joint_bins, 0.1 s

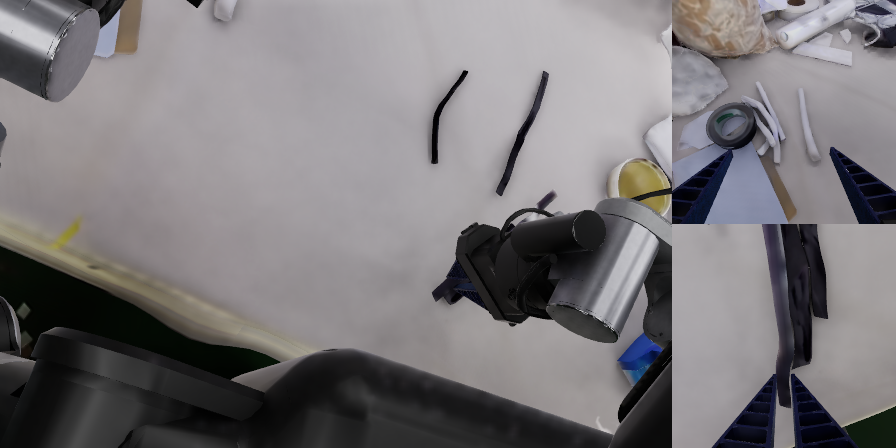R joints -45 -53 61 -124 -54 88 24, 240 -157 47, 5 -4 -100, -62 -79 0, 16. L joints -3 28 24 -126 46 73 102, 443 320 215, 80 -21 -56, -25 -97 -1, 103. Camera 78 246 848, 21 -26 -94, 29 -90 32

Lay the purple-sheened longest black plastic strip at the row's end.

122 124 126 145 117 121 98 0 128 128 128 128 128 128 128 255
